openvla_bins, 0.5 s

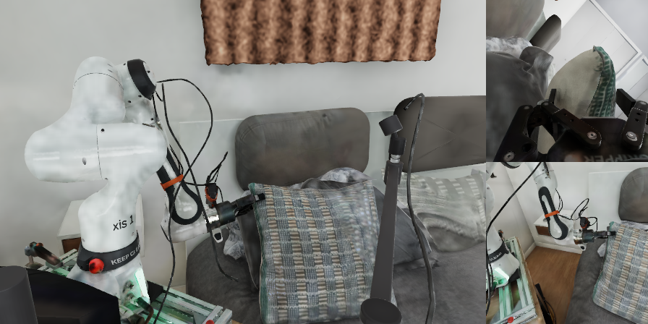R 66 132 1213, 91 -28 30, 17 -41 -90, 88. Camera 830, 0 -94 -33

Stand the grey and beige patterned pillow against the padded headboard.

138 124 131 128 128 128 254
